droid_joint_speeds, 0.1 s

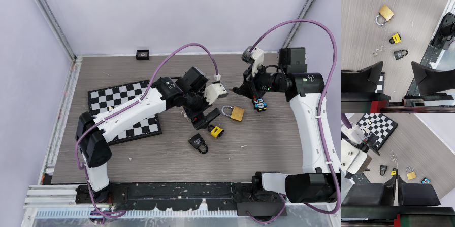R joints 0 72 84 -61 -39 -33, 288 -210 303, 50 64 -59, 76 -65 -5, 5. L joints -55 106 102 -50 12 10, 239 -83 211, 16 -59 -79, -94 -34 6, 82. Camera -172 12 953, 49 2 -87, 0 -100 -3

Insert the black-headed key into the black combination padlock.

[0.07, 0.15, 0.29, -0.26, 0.09, -0.51, 1.00, -0.15, 0.31, 0.19, -0.43, -0.45, -1.56, 0.05]
